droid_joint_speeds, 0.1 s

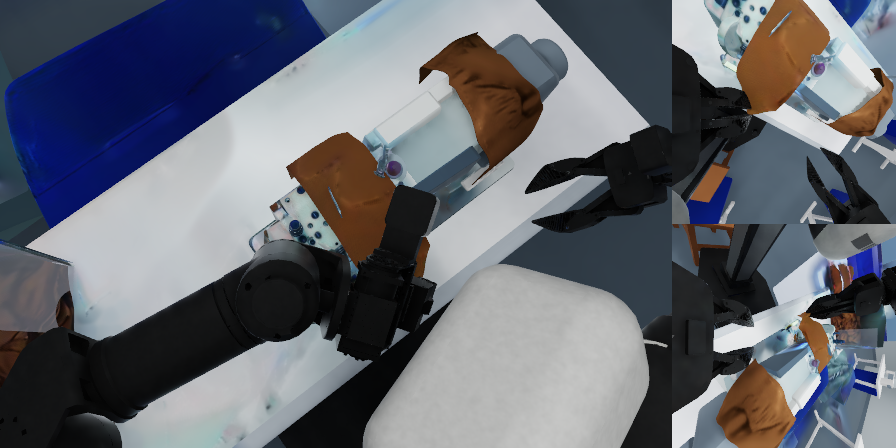R joints 96 -42 -62 -143 -31 3 46, 179 -297 207, 32 61 -72, 89 -47 0, 40. L joints -73 26 -86 -126 142 45 68, 197 -90 209, -1 -39 -92, -84 -49 22, 8. Camera 192 51 1015, 17 -12 -98, -60 -80 0

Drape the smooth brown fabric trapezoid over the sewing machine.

[0.00, 0.00, 0.00, 0.00, 0.00, 0.00, 0.00, 0.56, 0.00, 0.00, 0.00, 0.00, 0.00, 0.00, 0.00, 1.00]
